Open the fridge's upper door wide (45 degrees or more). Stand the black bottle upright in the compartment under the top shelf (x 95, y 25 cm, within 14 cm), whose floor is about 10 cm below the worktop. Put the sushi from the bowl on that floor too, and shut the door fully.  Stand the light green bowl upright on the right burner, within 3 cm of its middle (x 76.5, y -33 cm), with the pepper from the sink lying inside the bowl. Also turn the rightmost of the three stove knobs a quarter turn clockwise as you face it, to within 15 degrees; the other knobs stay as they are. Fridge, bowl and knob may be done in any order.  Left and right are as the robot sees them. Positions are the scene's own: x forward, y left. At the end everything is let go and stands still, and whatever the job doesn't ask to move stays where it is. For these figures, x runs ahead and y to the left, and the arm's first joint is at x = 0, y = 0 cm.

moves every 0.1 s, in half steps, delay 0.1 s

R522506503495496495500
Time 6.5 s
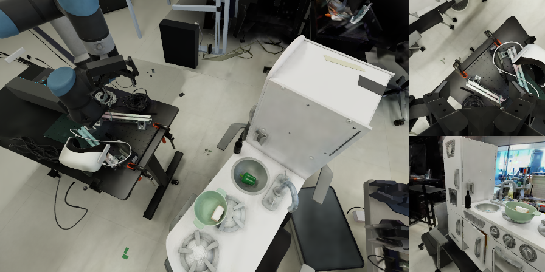C559 R428625373497600501409497458085

R544512503490490490500
R596528508478480477500
R640540514471470465500
R680552518463462455500
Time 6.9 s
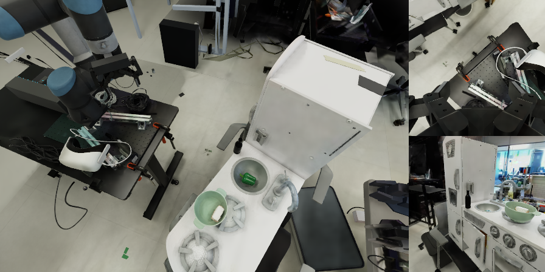C559 R433626373502600496411500455085

R708560524458456448500
R723564527454452445500
R729566530451450443500
R733566531451450443500
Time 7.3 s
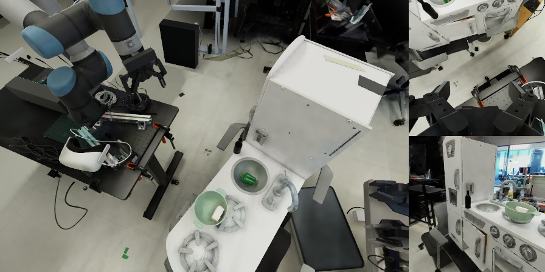C559 R457632374524595481421508440085

R732566533449450442500
R732566533449450442500
R730566533449450442500
R722566533450450444500
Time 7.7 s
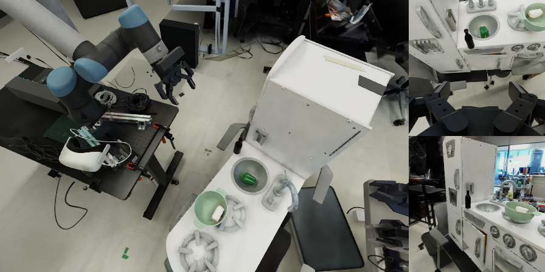C559 R490640377554578469440510421085

R714564533452452447500
R690558530457458452500
R668552526462462457500
R630542522470470467500
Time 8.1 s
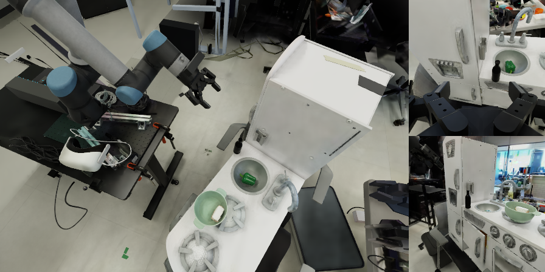C559 R515647381575557468458505409085

R601534517477476475500
R565524512485484483500
R539516508492490490500
R521510507495496495500
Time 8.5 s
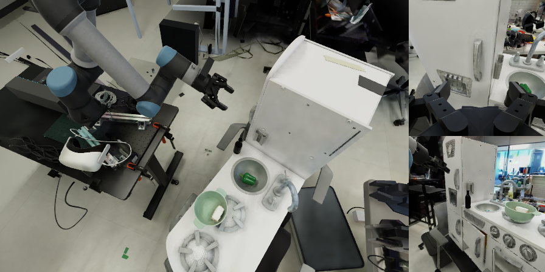C559 R527650382584546471467501406085

R509508506
R505506505
R501506504
R502504502
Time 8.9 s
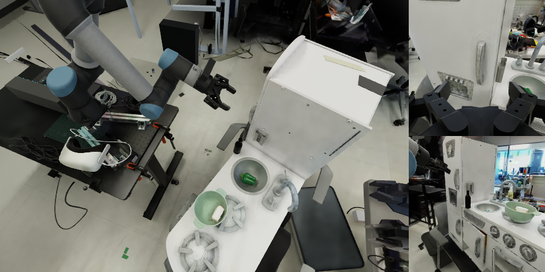C559 R528651382584545471467500405085

hold
hold
hold
hold
R513506495502498500489
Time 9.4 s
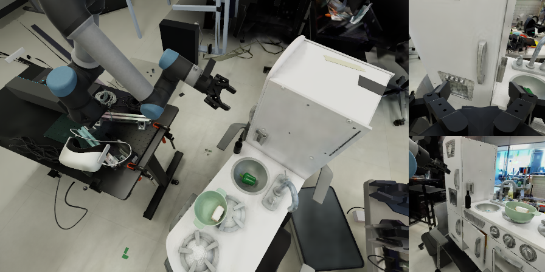C559 R528651383584545471467500405085

R529514488502498502489
R558526478502498502467
R580536468502498502467
R592540462502498502460
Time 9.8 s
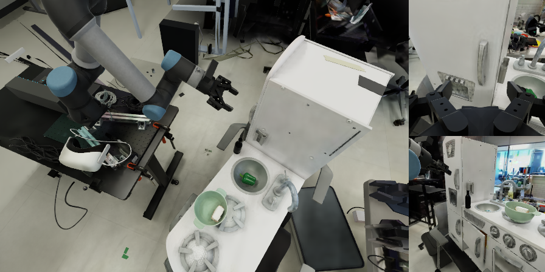C559 R533653382584546472468500405074

R594542461502498502462
R579536466502498502463
R565530471502498502476
R543520479500500502483
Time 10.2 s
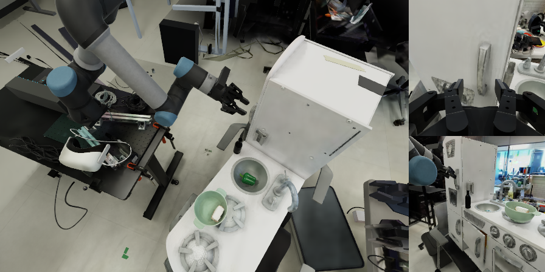C559 R543657378584547473469500405038

R526512485500500502492
R512508490500500500492
R506504493
R501502494500500500492
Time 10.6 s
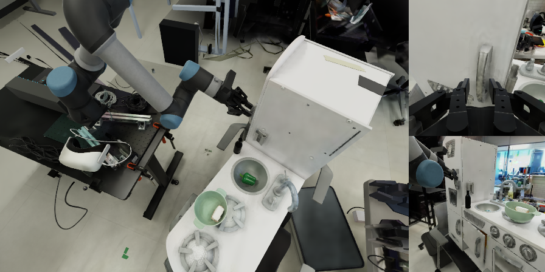C559 R546659377584547473470500405030

R501502494500500500492
R501500494500500500490
R501500496500500500492
R498500498500500500476
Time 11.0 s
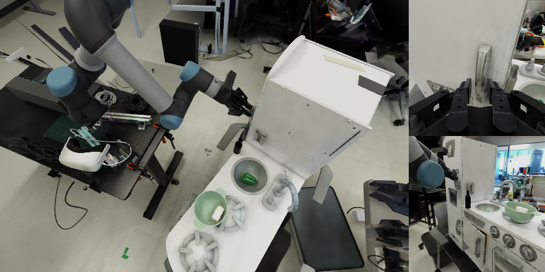C559 R547659376584547473470500405023

R498500500500500500478
R498500500500500500480
R498500502500500500482
R495498503500500500485
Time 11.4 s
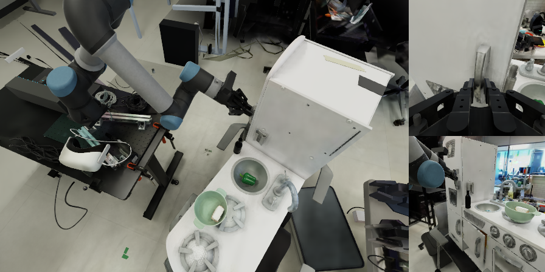C559 R547659376584547473470500405015

R495498503500500500485
R495498503500500500485
R495498503
R496498501
R496498501
R484498519500510500490
R470498536500518500490
R453498559500528500490
R440498579500536500490
R436498597500540500490
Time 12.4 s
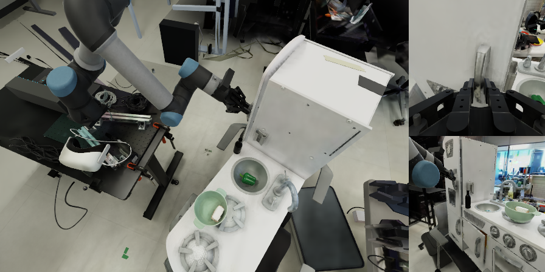C559 R543659380582547467462500407015

R436498609500544500490
R442498619500544500490
R447498624500546500490
R456498630500546502490
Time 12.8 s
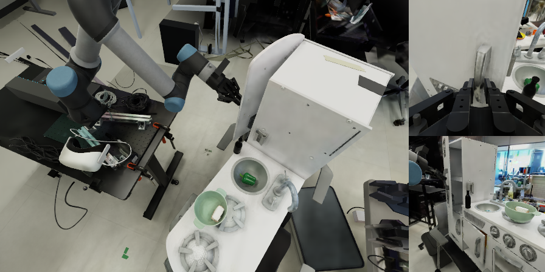C559 R536659393574547452446500416016

R464498631500546502490
R474498633500546500490
R481498635500544500490
R494498636498544500490
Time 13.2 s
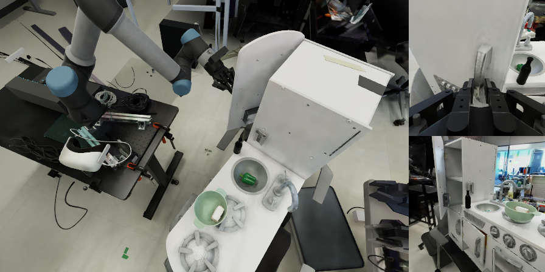C559 R533659406565548441432500426016

R502498635498544500490
R512498634498544500490
R521498631498544500490
R525498614498536500490
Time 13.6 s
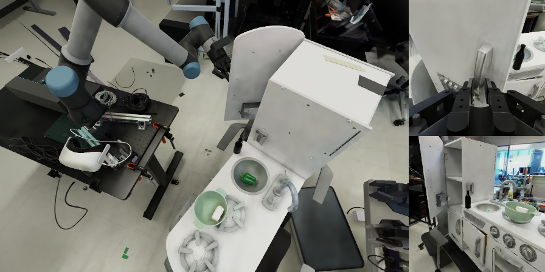C559 R533659423550548428418500443017

R524498597498530500490
R518498567498520500490
R511498543500512500490
R507498526500506500490
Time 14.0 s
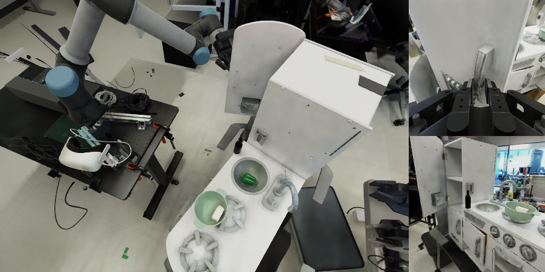C559 R536659433541547422412500453017

R503498517
R501498513
R500498510
R500498508
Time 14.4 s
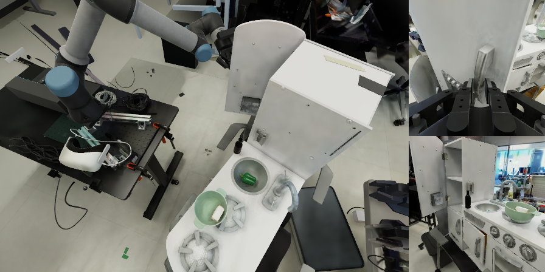C559 R536659434540547422411500454017

R501498506
R499498506
R499498504
R499498504
R499498504500500500514
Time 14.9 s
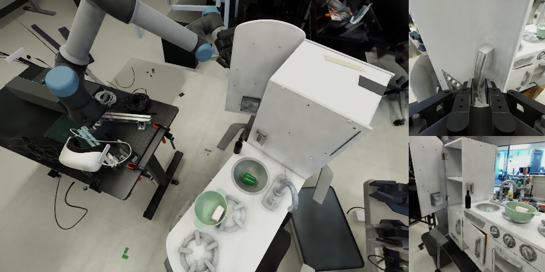C559 R536659434540548422411500454017

R499498504500500500510
R499498506500500500510
R497498505500500500510
R487492524500494500512
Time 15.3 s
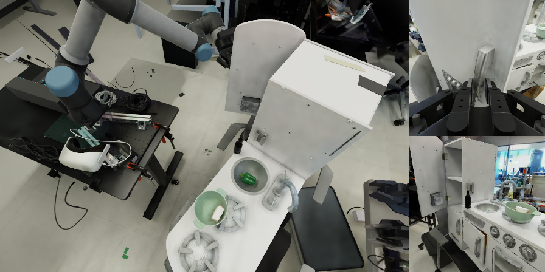C559 R536659434540548422411500455023

R479484541500490500500
R454482552500480500500
R433482557500470498500
R399494544500452498500
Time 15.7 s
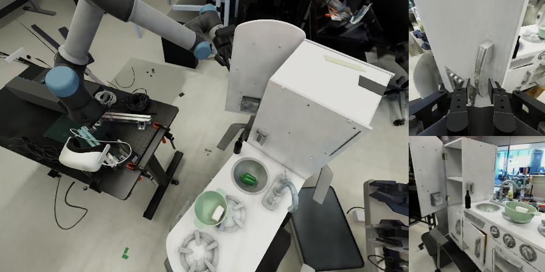C559 R533658439544548424414499450029

R369506529500438498500
R364518497500432498500
R367524470498430498500
R402528422498438498505
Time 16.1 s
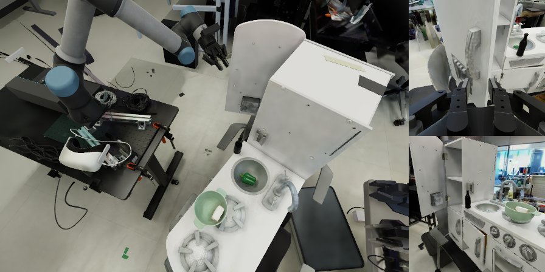C559 R519660442561548437429500430029

R435532382498444498505
R470534342498454498508
R494536317498460498508
R508536301498464498509
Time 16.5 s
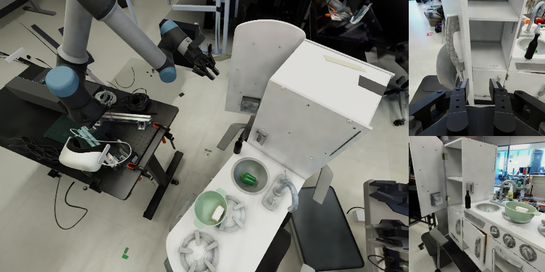C559 R512664431573548451444500417032

R516538293498464498507
R519542287498466498508
R521544286498466498507
R522546284498466500508
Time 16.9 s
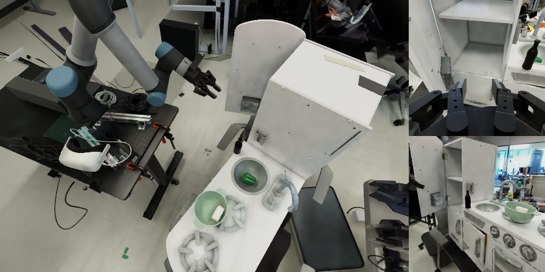C559 R514669407580548463458500409039

R522548284498468500506
R519548287498468500507
R518546293500468500506
R517540313500472498507
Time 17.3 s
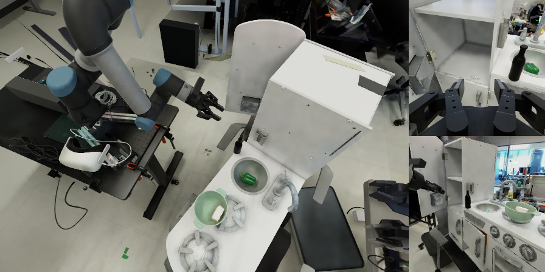C559 R518676378584548476472500404046

R515536333500476498505
R510528367500480498505
R508522395500486500500
R503516429498490500500
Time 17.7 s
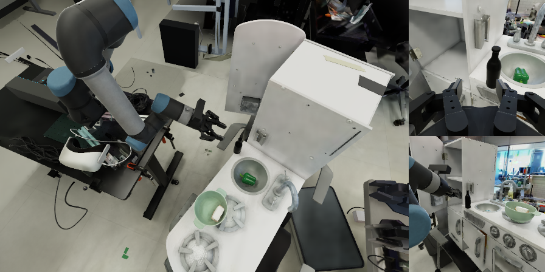C559 R520679362587547484481501402051

R501510455
R500506473
R497504485
R498502489
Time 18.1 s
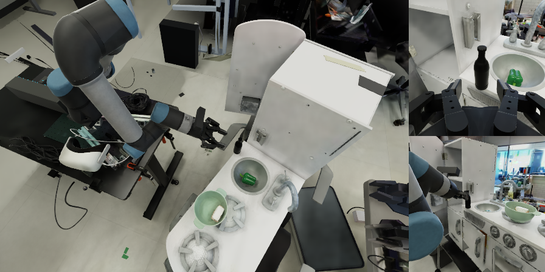C559 R521681355587547487485500401052

R497502493
R499500496
R498500500
hold
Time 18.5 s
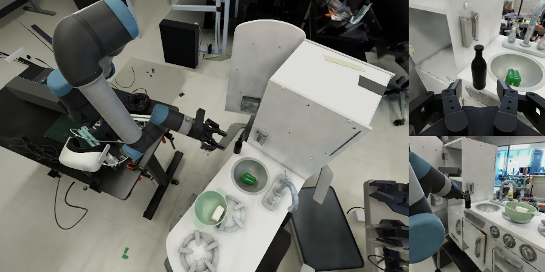C559 R520681354587547487485500401052

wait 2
R520510500
R542522497
R571538493
R594550489
R592548489
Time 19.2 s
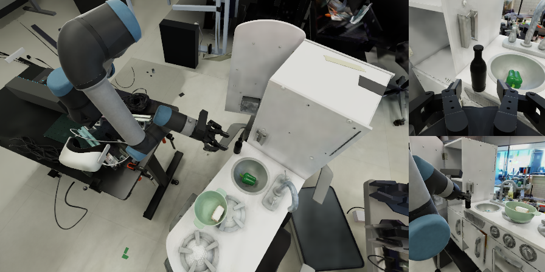C559 R526684353587547486485500401052

R584544491
R560532494
R537520498
R522512501
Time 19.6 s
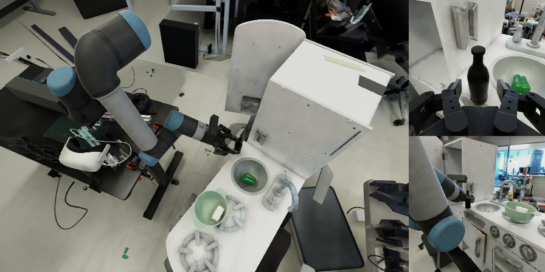C559 R534688352587547486485499401052

R512506503
R505504503502500500460
R503502505502500500460
R501500504502500500460
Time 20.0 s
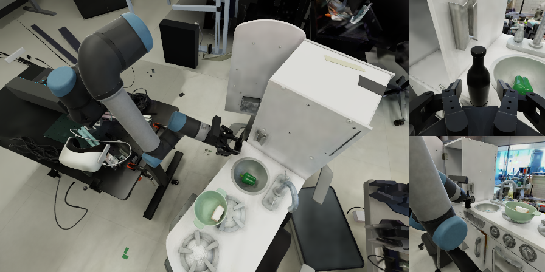C559 R536689352587547486485500401052

hold
R500500502500500500460
R500498500500500500468
R500498500500500500471
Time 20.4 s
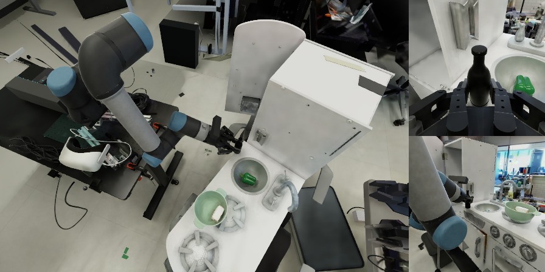C559 R536690352587547487485500401029

R500498500500500500471
R500498500500500500472
R482486506
R465474513
R443470535498496500490
R430470552498494498490
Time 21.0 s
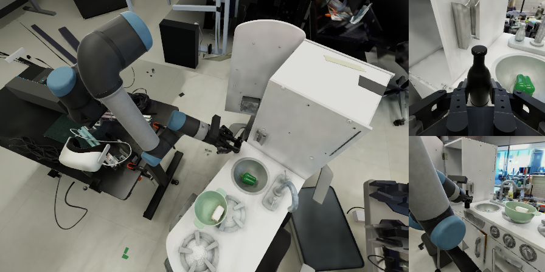C559 R534689353587548487485501401029

R456480572498494498490
R488492587498494498490
R537506606
R574518622
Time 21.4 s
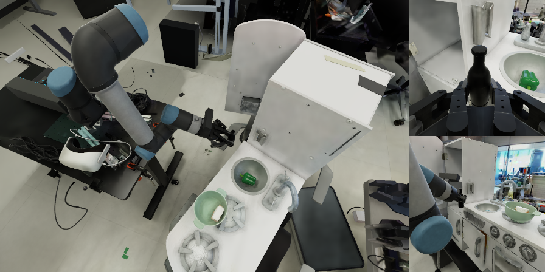C559 R529687363587547489487500401029

R603528630
R621536634
R637548617500502500490
R647558599500506500490
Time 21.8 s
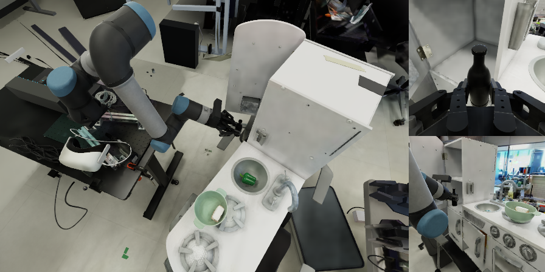C559 R540690376588547489488500401029

R655568568500508500490
R659576542500512500490
R661574520500510500490
R663570504500510500490
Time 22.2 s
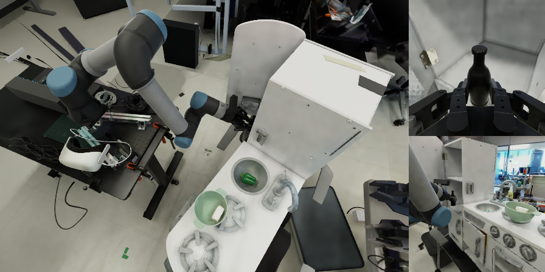C559 R561698386587547486484500401029

R663556492500508500490
R665546484
R651536481
R639530481
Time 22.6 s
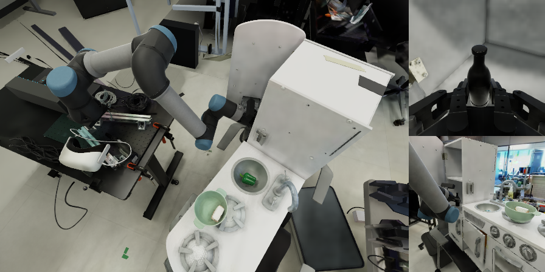C559 R581705385587547484481500402029

R604534483
R572540489
R542532493
R522524494
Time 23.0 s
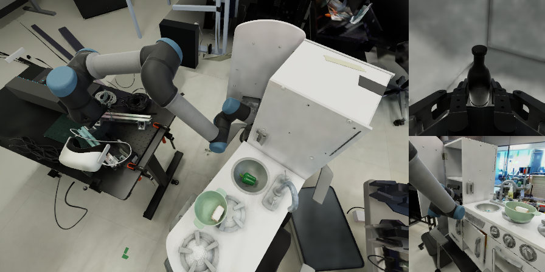C559 R593709383587547483481500402029

R511516498
R504510499
R500506498
R500506498
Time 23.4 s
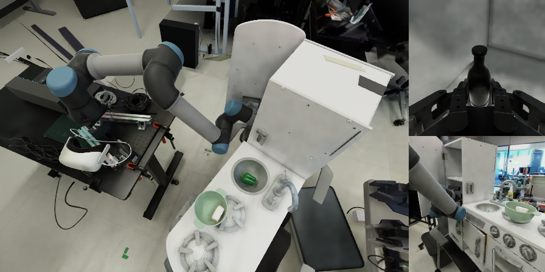C559 R594710383587547483481500402029

R500504498
hold
hold
hold
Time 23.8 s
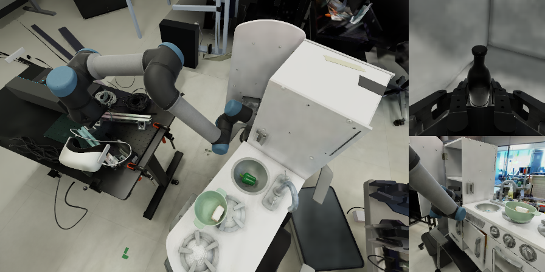C559 R594711383587547483481500402029

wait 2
R498498500500500500524
R498498500500500500524
R498498500500500500524
R498498500500500500524
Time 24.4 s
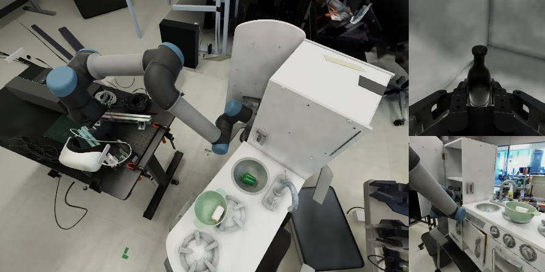C559 R594711383587547483481500402029

R475494503500500500524
R454490506500500500510
R414482512
R380474515
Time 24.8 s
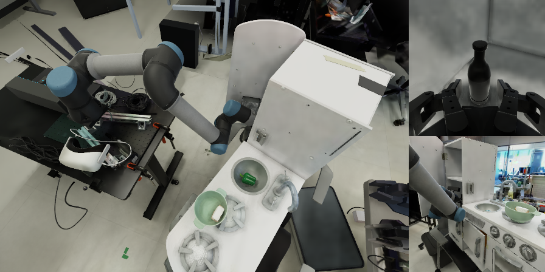C559 R592711383586548483481500402053

R353460518
R335448518500500500500
R321426513501500504500
R314408507501500506500
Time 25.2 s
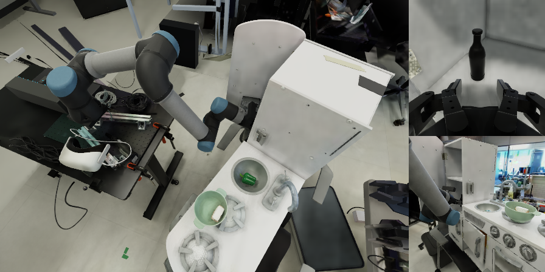C559 R573708386586548483481500402052

R312390491501500513500
R313378476503500517500
R329368439505502526500
R342364405507504534500
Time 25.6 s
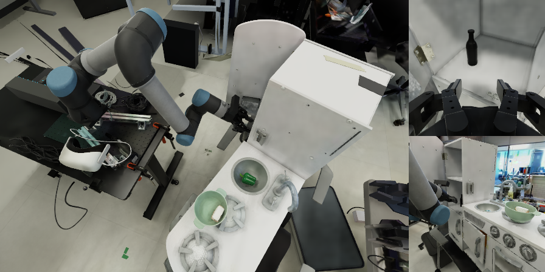C559 R553697385584552484481500402052

R359364374509504543500
R372366352510506547500
R380374335512504550500
R384380324512502552500
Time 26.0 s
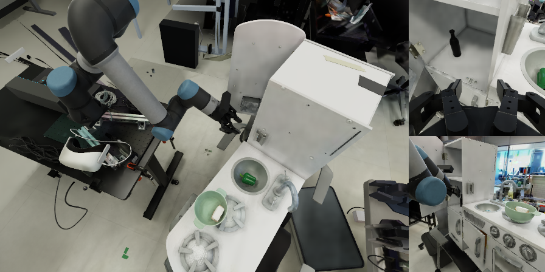C559 R534679368571568484479500402052

R387400312507498553494
R391416303505492552494
R395440292503486552487
R401460285501480551487
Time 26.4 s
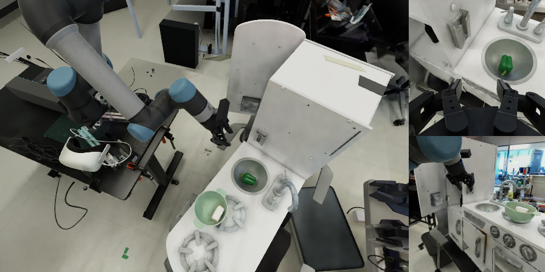C559 R521669345554583487480498402049

R407478284500476547484
R412490287501472545487
R424496310499474541487
R434502330498476536491
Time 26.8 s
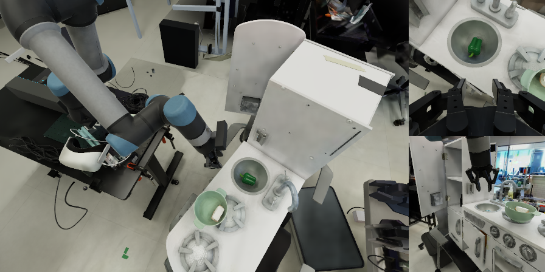C559 R511667320538592492491495401037

R446502368500482529492
R459502397499486522495
R474502431499490514500
R484502458500494508500
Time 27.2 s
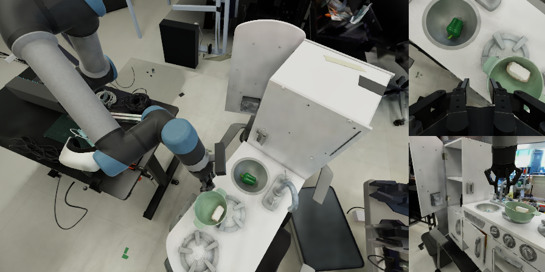C559 R505667306528596494498494400030

R493502476
R497500487
R499500494
R499500496
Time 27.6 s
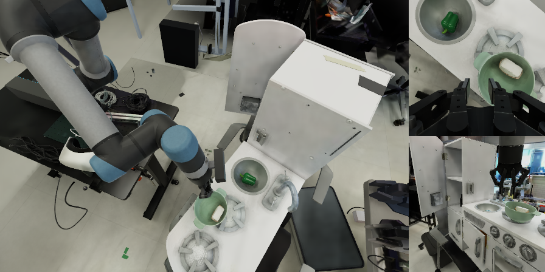C559 R503667302525597495501494400029

hold
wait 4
R498522500497494505500
R497542497493486513500
R497570497491484514500
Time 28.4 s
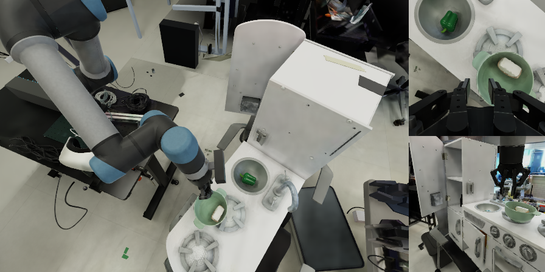C559 R503669301524597495502494400029

R498590500491482514500
R500588500494486511500
R502580502496492507500
R501558504497496503493
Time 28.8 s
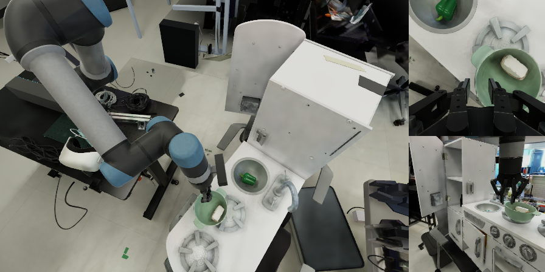C559 R503677300520598493508491401029

R501536506500498502493
R503522507500498502487
R503512507500498500487
R503508507500498500485
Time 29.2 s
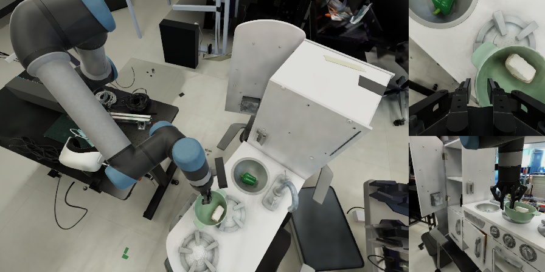C559 R502682300518598492509491401022

R503504507500498500489
R501504506500500500488
R501502504500500500491
R502500502500500500487
